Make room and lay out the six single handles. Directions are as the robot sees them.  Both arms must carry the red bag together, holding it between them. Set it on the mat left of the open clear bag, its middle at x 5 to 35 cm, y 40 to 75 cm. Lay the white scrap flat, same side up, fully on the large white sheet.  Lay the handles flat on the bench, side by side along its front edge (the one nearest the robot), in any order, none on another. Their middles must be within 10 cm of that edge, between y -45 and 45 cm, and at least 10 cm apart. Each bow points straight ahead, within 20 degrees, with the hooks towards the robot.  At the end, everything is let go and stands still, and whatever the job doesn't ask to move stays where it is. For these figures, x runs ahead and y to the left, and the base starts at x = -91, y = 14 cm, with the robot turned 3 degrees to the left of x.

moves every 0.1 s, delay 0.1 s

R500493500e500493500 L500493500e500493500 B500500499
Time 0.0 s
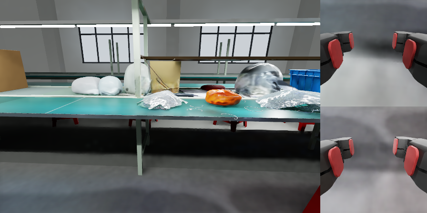C516 R606696393504568573600496498106e611637245 L395712397500566575600499500106e389639245 E500515

R501486499e500486499 L504485502e501486501
R501482499e500482499 L504480502e501482501
R500482500e501482500 L502480501e500482500
R500482500e501482500 L502481500e500482500
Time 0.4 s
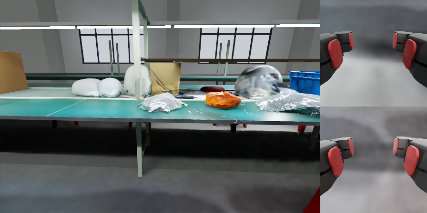C515 R609697395504568573600496498106e615639248 L399712398500566575600499501106e393641246 E500515

R501482499e500482499 L503481501e500482500
R501482499e500482499 L503481501e500482501
R500482499e500482499 L503481501e501482501
R500482500e500481500 L502481501e501482501
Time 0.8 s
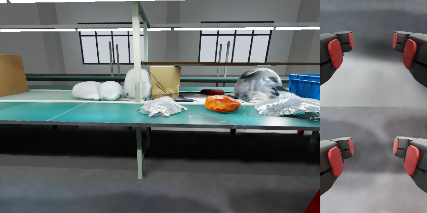C515 R608696394504568573600496498106e613638246 L397711397500566575600500501106e392640245 E500515

R500482500e501481500 L502481501e500482501
R501482499e501482499 L503481501e500482501
R501483499e500482499 L503481501e501482501
R500482500e500482499 L503481501e501482501
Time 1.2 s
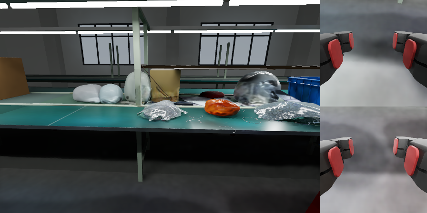C516 R608698394504568573600496498106e614640246 L397713398500566575600500501106e392642246 E500515

R500482500e500482500 L503481501e500482501
R501482499e500482499 L502481501e500482501
R501482499e501481499 L502481501e501481501
R501482500e501481500 L503481501e501482501
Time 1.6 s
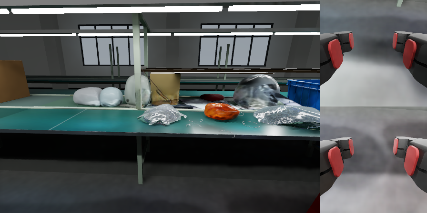C516 R608696389504568573600496498106e613638242 L397711393500566575600500501106e391640241 E500515

R500482500e500482500 L503481501e500482501
R500482499e500482499 L502481501e500482501
R501482499e500482499 L502481501e500482501
R501482499e500482500 L503481501e501482501
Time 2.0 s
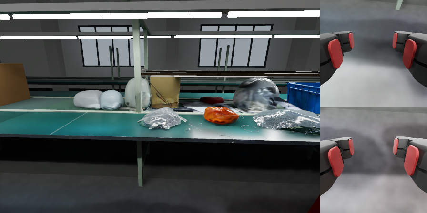C516 R607698394504568573600496498106e612640246 L396713398500566575600500501106e390642246 E500515

R500482500e501482500 L503481501e501482500
R501482500e501482500 L503481501e500482501
R501482499e500482499 L502481501e500482500
R500482499e500482499 L502481501e501481500
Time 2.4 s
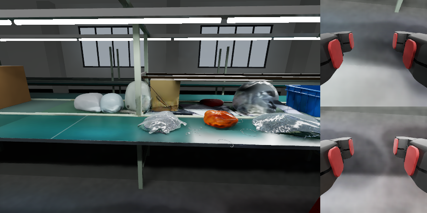C515 R609696392505568573600496497106e613638245 L398711398500566575600500500106e391639246 E500515

R500482500e500481500 L502481501e501481500
R501482500e501482500 L503481501e500482500
R501482499e501482499 L503481500e500482500
R501483499e500482499 L502482500e500482500
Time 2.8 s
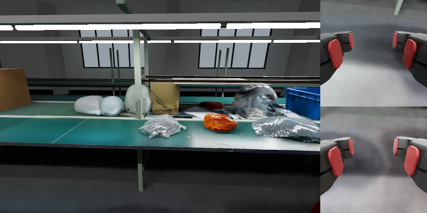C517 R610701398504568573600496498106e616642251 L399715401499566575600500501106e394644249 E500515

R500482500e500482500 L502481501e500482501
R500482500e500482500 L503481501e500482501
R500482499e500482499 L503481501e501482501
R501482499e500482499 L503481501e501482501
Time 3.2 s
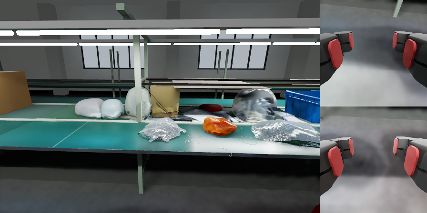C516 R608698394504568573600496498106e613639246 L397712397500566575600499501106e391641246 E500515

R501482499e501482499 L502481501e500482501
R500482500e501482500 L502481501e500482501
R500482500e500481500 L503481501e501481501
R501482499e500481499 L503481501e501481501
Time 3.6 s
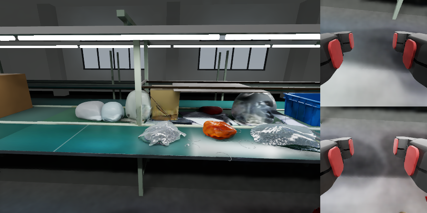C515 R611694396504568573600496498106e616636248 L400709400500566575600500501106e394637248 E500515

R501482499e500482499 L503481501e500482501
R500483500e500483500 L502482501e500483501
R500490500e501490500 L502489501e501490501
R500497499e501496500 L503495501e501496501
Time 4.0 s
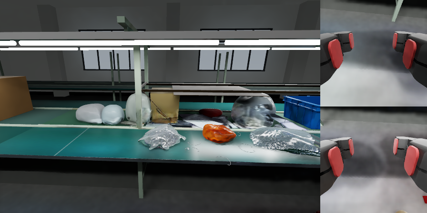C516 R609700393505568573600496497106e614642245 L399715398500566575600499500106e392644246 E500515

R501500499e500500499 L503499501e500500501
Re500500500 L503499501e500500501
Re501500500 L502499501e501500501
L502498501
L502499500
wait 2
R500492500e500492500 L500492500e500492500
R500485500e500485500 L500485500e500485500
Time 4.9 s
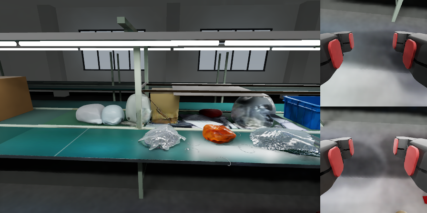C516 R609700393504568573600496497106e614641245 L399715398500566575600500500106e392643246 E500515

R500482500e500482500 L500482500e500482500
R500482500e500482500 L500482500e500482500
R500482500e500482500 L500482500e500482500
R500482500e500482500 L500482500e500482500
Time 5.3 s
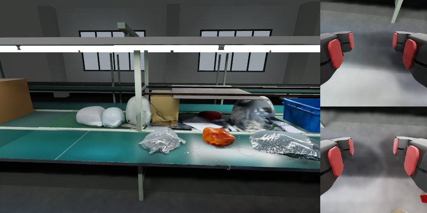C516 R613697391504568573600496498106e618638244 L402711394499566575600500501106e397640242 E500515

R500482500e500482500 L501482500e500482500
R500482500e500482500 L500482500e500482500
R500481500e500482500 L499482500e500482500
R500482500e500482500 L500482500e500482500
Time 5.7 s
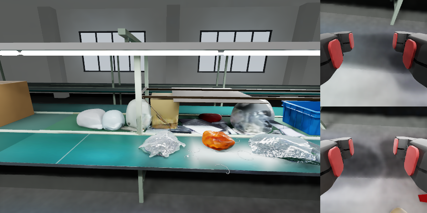C515 R608696394504568573600496498106e613637247 L397711399500566575600499501106e391639247 E500515

R500482500e500482500 L501482500e500482500
R500482500e500482500 L500482500e500482500
R500482500e500482500 L500481500e500482500
R500482500e500482500 L500482500e500482500
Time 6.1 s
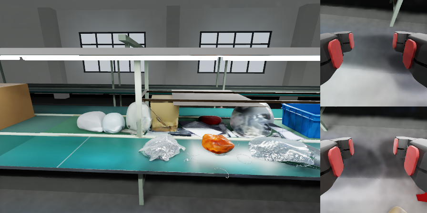C516 R606698393505568573600496497106e610639246 L395713399500566575600499500106e388641247 E500515

R500482500e500481500 L500482500e500482500
R500482500e500481500 L500482500e500481500
R500482500e500482500 L500482500e500482500
R500482500e500482500 L500482500e500482500
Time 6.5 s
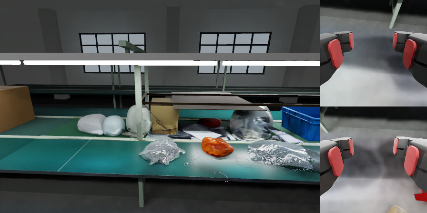C516 R608695393504568573600496498106e614637246 L398710397500566575600499501106e392639245 E500515

R500482500e500482500 L500482500e500482500
R500481500e500482500 L500482500e500482500
R500481500e500482500 L500482500e500482500
R500482500e500482500 L500481500e500482500
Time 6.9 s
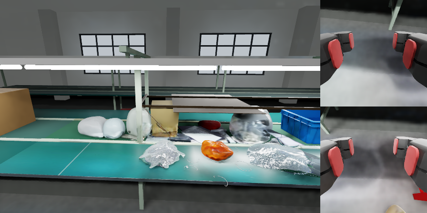C515 R608696395504568573600496498106e613638248 L398711400500566575600499501106e392639248 E500515

R500482500e500482500 L500482500e501482500
R500482500e500482500 L500482500e501482500
R500482500e500481500 L500482500e500482500
R500482500e500481500 L500482500e500481500
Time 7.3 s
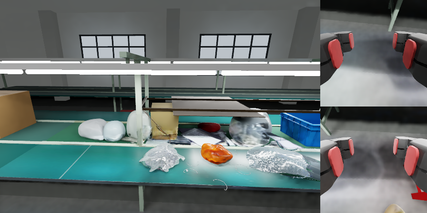C516 R608699395504568573600496498106e613640247 L398713399500566575600499501106e392642247 E500515

R500482500e500482500 L500482500e500482500
R500482500e500482500 L500481500e500482500
R500482500e500482500 L500482500e500482500
R500482500e500482500 L500482500e500482500
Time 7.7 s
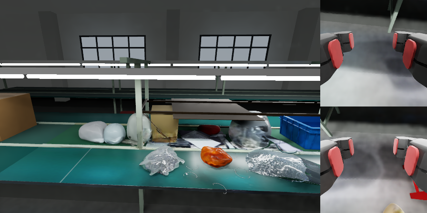C516 R610697395504568573600496499106e616639248 L400712399499566575600499501106e395640247 E500515

R500482500e500482500 L500482500e500482500
R500481500e500482500 L500482500e500482499
R500481500e500482500 L500482500e500482500
R500482500e500482500 L499482499e500482499
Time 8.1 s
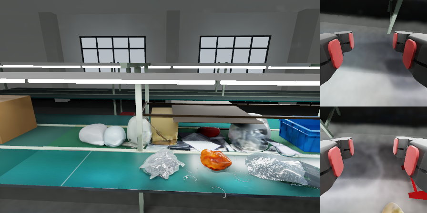C515 R608696394504568573600496498106e613638246 L398711399500566575600499501106e392640247 E500515

R500482500e500481500 L500482499e500482499
R500482500e500481500 L500482500e500482500
R500482500e500482500 L500482500e500482500
R500485500e500485500 L500485500e500485500
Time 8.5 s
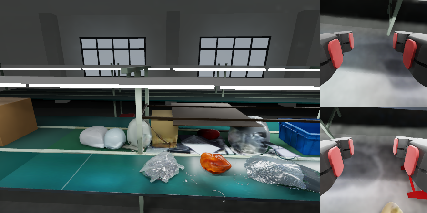C514 R609694397505568573600496497106e613636250 L398708403500566575600500500106e391638252 E500515

R500492500e500492500 L500492500e500492500
R500497500e500497500 L500498500e500497500
Re500499500 Le500499500
Re500499500 Le500499500
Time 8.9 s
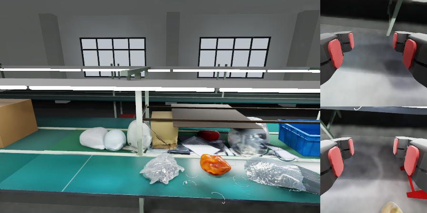C515 R607699393505568573600496497106e611640245 L397713399500566575600499500106e390642247 E500521

Re500499500 Le500499500
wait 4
E500653
E500653
E500610
E500540
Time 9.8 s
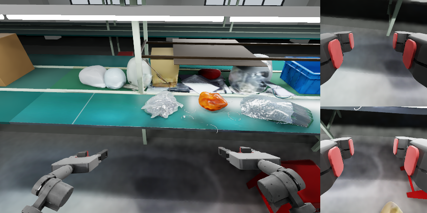C538 R608695390504568573600496498106e613636242 L397709395500566575600499500106e391638243 E500540

E500506
hold
hold
R499496495498502506500 L511495495500504500500
R498494490496504511500 L522490489500507500500
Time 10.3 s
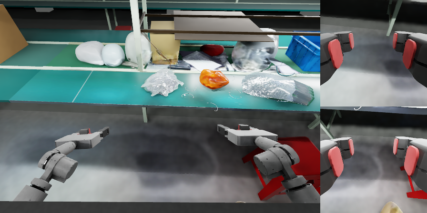C546 R607692390502569572600499498106e617633245 L399706393501566575600499500106e391635241 E500546

R496489483493507519500e527493509 L539485481500512500500
R495486477491509524500e535490510 L550482475500515500500
R496485474490509526500 L553482473500517500500
R494485474490509527500 L553482472500517500500
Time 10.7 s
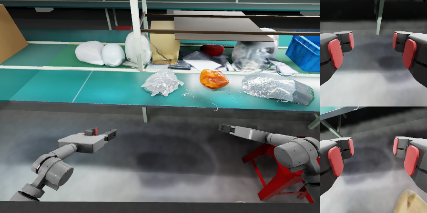C546 R606687382487576564594529485106e625631247 L418698385516566574598499480106e385635237 E500546

R494484475490509526500 L553480473500517500500
R493484475490509526500e519493503 L554480473500517500500
R494484475490509527500e518494499 L553480473500517500500
R495484475490509527500 L553480473500517500500
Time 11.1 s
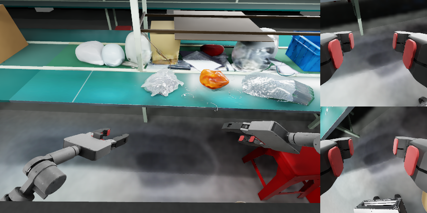C546 R603680372466575556574559467106e631629249 L441691374534566568590499456106e374632239 E500546

R494484475490509526500 L553480474501516500500
R494484475490509526500 L554479474501516500500
R494484475484511520500 L552480474500517501500
R494483475478511514500 L547480476501518502500
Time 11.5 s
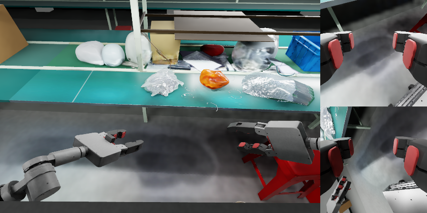C546 R602675360448570549543571444106e636627250 L465682362549565557576499436106e360623254 E500546

R494482476476510511500 L550478477501517500500
R495483475475510511500 L552478475501517500500
R495484474475510511500 L553479475501517500500
R495483475475511511500 L554478476501517500500e524501526
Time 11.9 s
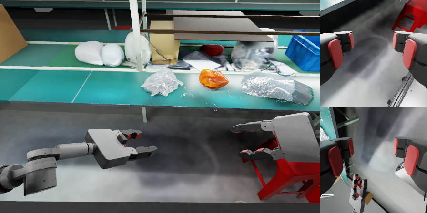C546 R599667350442575531522551417106e641620262 L486673352562565545558500419106e357613272 E500546

R495484475475511511500 L554478475500516500500e531505523
R495484475475510511500 L556478473500516499500
R495483474475510511500 L554478474500517500500
R494483475476511511500 L554478474500517500500
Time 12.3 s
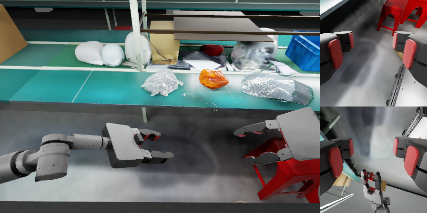C546 R597661340433573512503519402106e644614272 L509665342571565528537500407106e369613283 E500546

R495488482483508508500 L540482482501512499500e536505512
R497492489489504505500 L525489488500508500500e531515498
R499496495495502503500 L511497493499503500500
R500498499e506497497 L503499497
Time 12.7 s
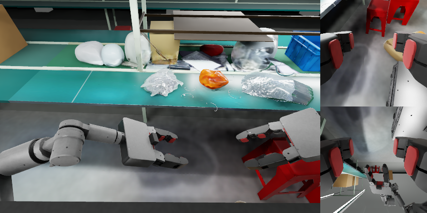C546 R596657334428569505494500400106e645611275 L521660336574564519525500403106e379613289 E500546

Re505497497
hold
hold
hold
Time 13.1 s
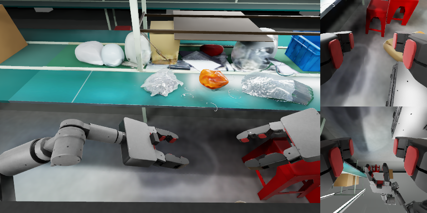C546 R596657334428569505494500400106e646610275 L521660336574564519525500403106e380613289 E500546

B505500500
B510500500
B515500500
B519500500
B520500500
B520500500
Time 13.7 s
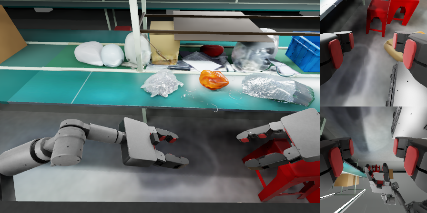C546 R595657332428569506493500400106e645610272 L521660335575564519524500403106e379613289 E500546

B520500500
B520500500
B520500500
B520500500
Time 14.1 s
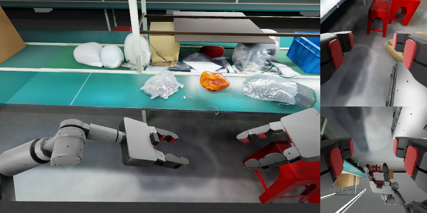C546 R593657334428569506493500400106e643610274 L519660337574564519524500403106e377613290 E500546

B520500500
B520500500
B520500500
B520500500
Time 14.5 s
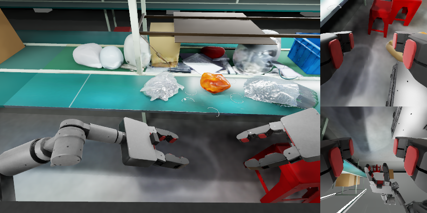C547 R597658331428569506492500400106e646611271 L523661335575564518523500403106e380614289 E500546

B520500500
B520500500
B520500500
B520500500
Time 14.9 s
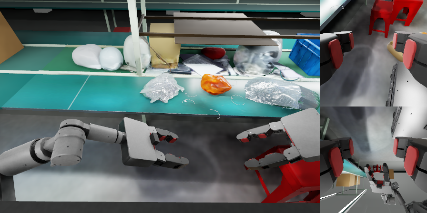C546 R595658333428569506492500400106e644611273 L520661337575564518524500403106e378614291 E500546

B520500500
B520500500
B520500500
B520500500
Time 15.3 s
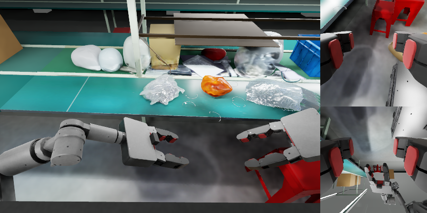C547 R596659333428569506492500400106e645612272 L521662336575564518524500403106e379615290 E500546

B521500500
B521500500
B521500500
B520500500
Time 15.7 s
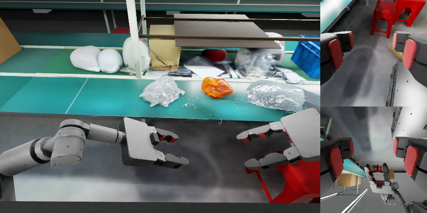C546 R595658335428569505493500400106e645611275 L521661338574564519524500403106e379614291 E500546

B520500500
B520500500
B520500500
B520500500
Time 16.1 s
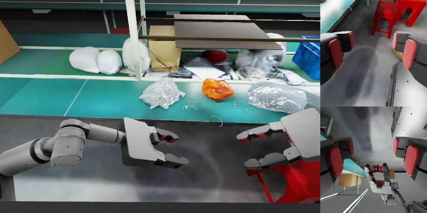C546 R597661331428569506493500400106e647614271 L523664334574564519524500403106e381617287 E500546

B520500500
B520500500
B520500500
B520500500
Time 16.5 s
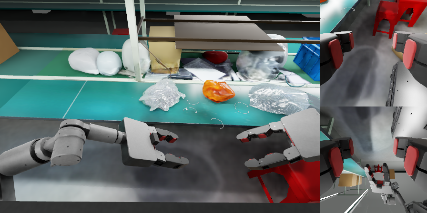C547 R595654332428569506492500400106e644607272 L520657335575564518524500403106e378610289 E500546

B520500500
B520500500
B520500500
B520500500
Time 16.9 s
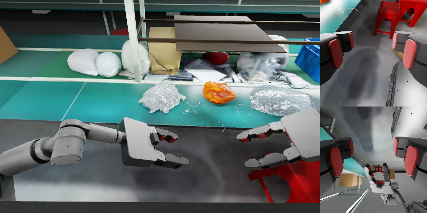C546 R593658332428569506492500400106e643611272 L519661335575564518524500403106e377614289 E500546

B520500500
B520500500
B520500500
B520500500
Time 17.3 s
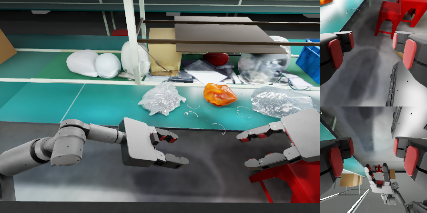C547 R593657329428569506492500400106e642610269 L518660332575564518524500403106e376613286 E500546

B520500501
B520500500
B520500500
B520500500
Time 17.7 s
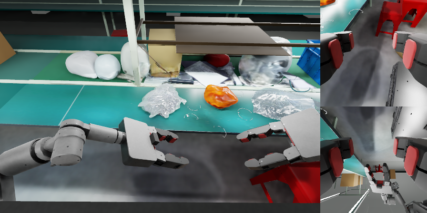C546 R597658333428569507491500400106e646611272 L522661337575564518523500403106e380614293 E500546

B520500500
B520500500
B520500500
B520500500
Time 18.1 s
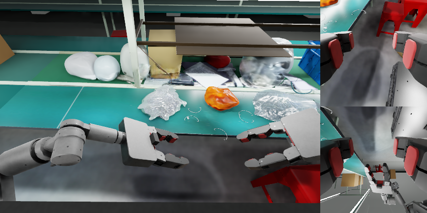C546 R596658333428569506492500400106e646612273 L522662337575564518524500403106e380615291 E500546

B521500500
B521500500
B521500500
B520500500
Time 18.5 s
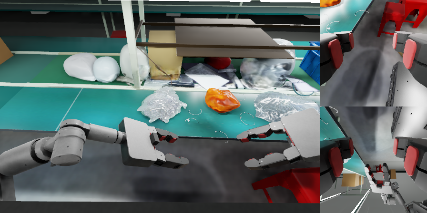C547 R594659332428569506492500400106e644612272 L520662335575564518524500403106e377615289 E500546

B520500500
B520500500
B520500500
B520500500
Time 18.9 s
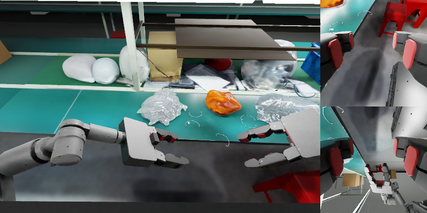C546 R597657334428569506493500400106e647610274 L522660336574564519524500403106e380613290 E500546

B520500500
B520500500
B519498500
B519495500
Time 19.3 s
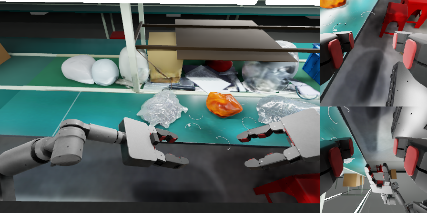C546 R595661336428569506493500400106e645614276 L520664339574564519524500403106e379617292 E500546

B518493500
B518490500
B517489500
B517489500
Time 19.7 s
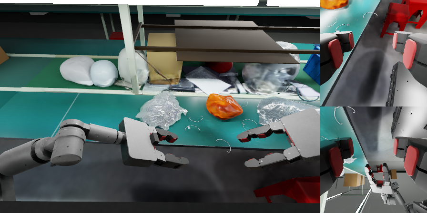C546 R594658333428569506492500400106e644611273 L520661336575564518524500403106e378614291 E500546

B517489500
B517489500
B517489500
B518489500
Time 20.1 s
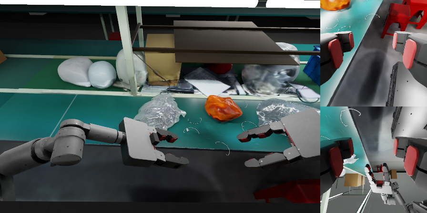C547 R598658332428569505493500400106e648611273 L523661335574564519525500403106e382614288 E500546

B518489500
B518489500
B517489501
B517489500
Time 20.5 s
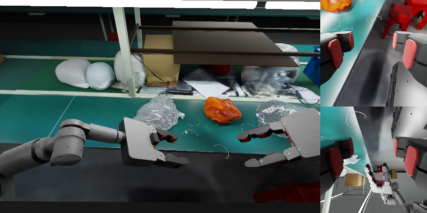C546 R597656338428569506492500400106e647609278 L523659341575564518524500403106e381612295 E500546

B517489500
B517489500
B517489500
B518489500
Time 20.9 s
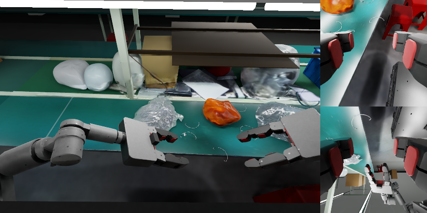C547 R596659333428569506492500400106e645612273 L521662336575564519524500403106e379615290 E500546

B518490500
B518490500
B517489500
B517489500
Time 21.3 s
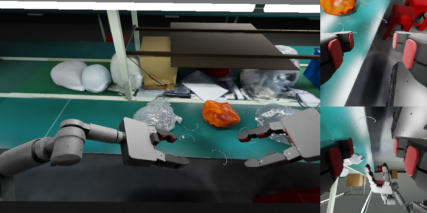C547 R596659331428569506493500400106e646612271 L521662334574564519524500403106e380615288 E500546

B517489500
B517489500
B517489500
B517489500
